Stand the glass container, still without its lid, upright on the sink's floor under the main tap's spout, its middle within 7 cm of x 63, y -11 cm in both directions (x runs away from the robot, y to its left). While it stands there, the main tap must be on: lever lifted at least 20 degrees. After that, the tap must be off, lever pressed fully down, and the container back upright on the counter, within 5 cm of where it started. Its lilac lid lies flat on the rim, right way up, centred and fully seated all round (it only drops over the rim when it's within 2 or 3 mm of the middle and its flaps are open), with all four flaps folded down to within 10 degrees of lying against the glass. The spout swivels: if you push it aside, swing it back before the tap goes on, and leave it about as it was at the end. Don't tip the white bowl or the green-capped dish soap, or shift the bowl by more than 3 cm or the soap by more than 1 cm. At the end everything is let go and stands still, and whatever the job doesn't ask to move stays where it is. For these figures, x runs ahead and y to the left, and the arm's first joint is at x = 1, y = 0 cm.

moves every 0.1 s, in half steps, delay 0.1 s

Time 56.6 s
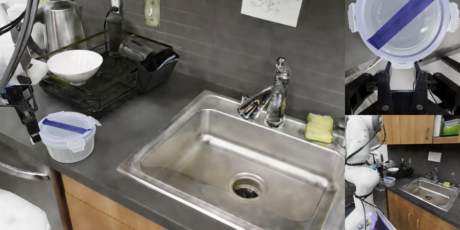C534 R412655448509599505553499415041e435517356

R493530507
R493526507
R491522507
R496518510
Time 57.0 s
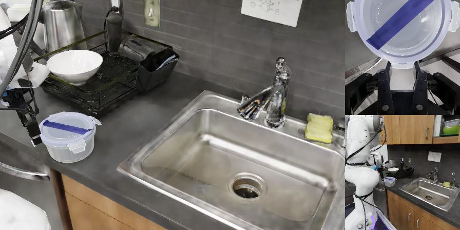C534 R412657448509599505553500415041e436518358

R502514513
R504514513
R506514515
R507514517
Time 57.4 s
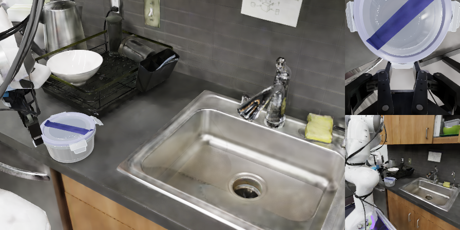C534 R413657448509599505553500415041e436518358

R505514517
R503514517
R499514516
R497514516
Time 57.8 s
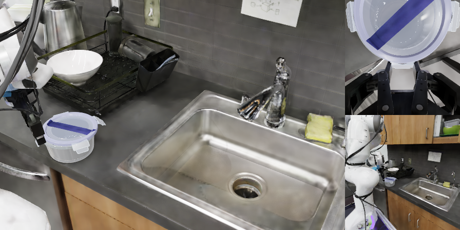C534 R415657448509599505552500415041e436518358

R495514515
R495514515
R496512513
R494510509
R495506505
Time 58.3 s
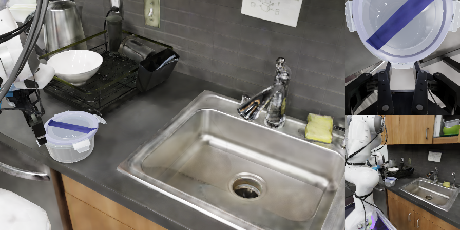C534 R415658450509599505552500415041e437519360

R496506499
R497506495
R499506494
R499506494
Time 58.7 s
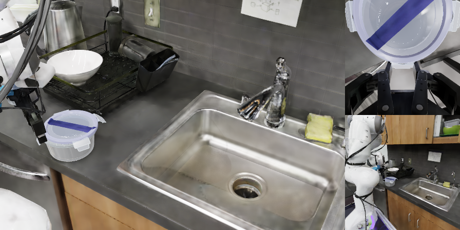C534 R415658451508599505553500415041e437519361

R499506494
R499506494
R495506493
R491506492
R489506492
R485508491
R488506490
R490506490
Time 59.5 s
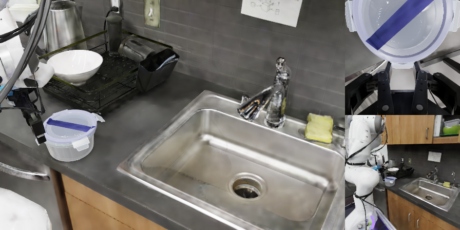C534 R414658451508600505554500416041e437519361

R493506491
R495506491
R495506491
R495506491
R495506491
R495506491
R495506491
R495506491
R493504491
R491502490
R488502490
R486502489
R488502490
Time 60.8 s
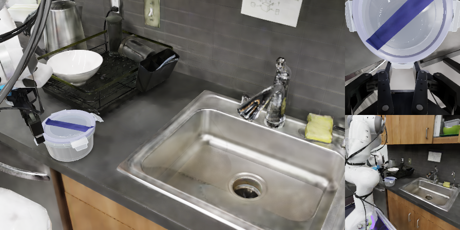C534 R413658451508600505554500416041e437519361

R491500492
R497496495
R498496498
R498496498
